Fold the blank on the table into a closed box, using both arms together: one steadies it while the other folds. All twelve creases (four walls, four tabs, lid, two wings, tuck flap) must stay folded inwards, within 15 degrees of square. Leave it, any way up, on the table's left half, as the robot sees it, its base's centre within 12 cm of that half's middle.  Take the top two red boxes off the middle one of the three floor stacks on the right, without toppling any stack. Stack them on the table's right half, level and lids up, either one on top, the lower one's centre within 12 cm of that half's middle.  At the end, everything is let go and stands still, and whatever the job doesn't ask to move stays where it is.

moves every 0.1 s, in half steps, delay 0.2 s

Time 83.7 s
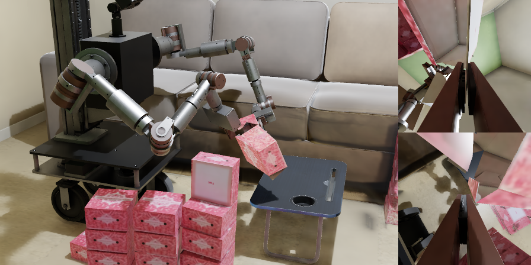C520 R535664689541586530560500420000e470640612 L562660709493494400591458496003e552591804

R512496498
R514494497
R514494497
R512494498
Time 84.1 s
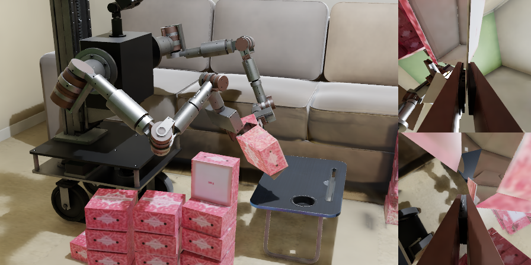C520 R537664688540586530560500420000e471640612 L562660709493494400591458496003e552591804

R512494498
R506496498
hold
R488484502
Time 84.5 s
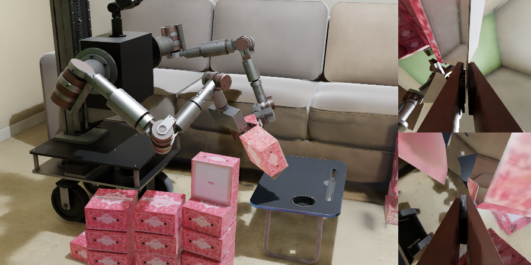C520 R540663688541586530560499420000e472638612 L562660709493494400591458496003e552591804

R477470502
R479442484503504501500
R482422466505508502500
R506420445508516504500
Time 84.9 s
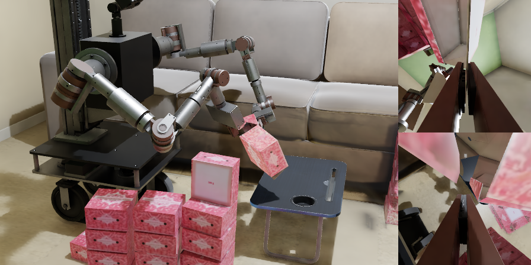C520 R536657687540587530559501419000e473635611 L562660709493494400591458496003e552591804

R529428432511524507500
R536430428512528509500e509466484
R538430427513528508500
R522458460508516504500
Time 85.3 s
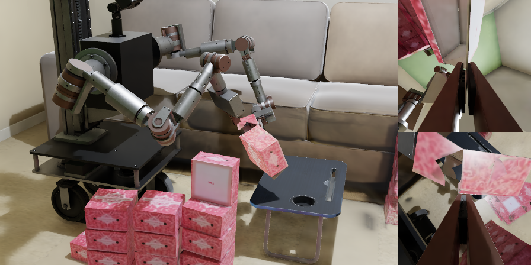C520 R539641673540587530545509411000e475628607 L562660709493494400591458496003e552591804

R506490492
hold
hold
hold
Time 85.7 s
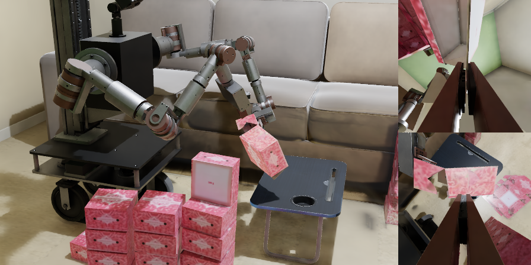C520 R543634668541586530538513409000e476624605 L562660709493494400591458496003e552591804

R495488498500500500514
R490478495500500500506 L500500500499500504498
R492474494 L500500500500500506498
R492474494 L500502500500500506498
R491474493 L500500500500500506498
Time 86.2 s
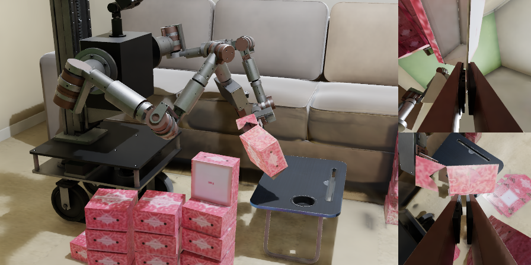C520 R541632667540586530538513409003e476623605 L562660709493494400591460496003e552591804

R494484496
R502492506496502499507 L500502500500498519498
R505494513494502500507 L501504502502498535498
R504490518496502501508 L499504503501498538498
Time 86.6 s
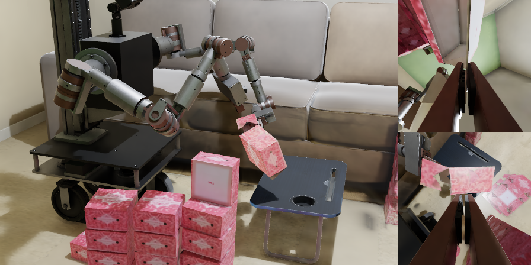C520 R539628666541587529538513408007e477620605 L561660709493494400594467495003e552591804

R504490518496502501506 L499504503501496538498
R506490517496502499508 L498506501503498537498
R506492517496502499507 L498504501503498537498
R504492518494502500509 L499504503501498538498
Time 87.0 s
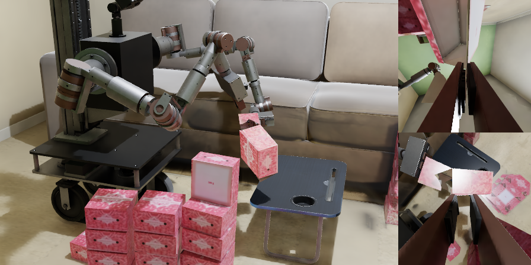C520 R541626670541588525536510407019e479617609 L561660709497494400600496497003e552591805

R504490516494502500507 L499504503501498538498
R506490517496502501508 L499506503503496537498
R506492517496504501507 L499504503503496537498
R504492518496502499508 L499504503501498538498
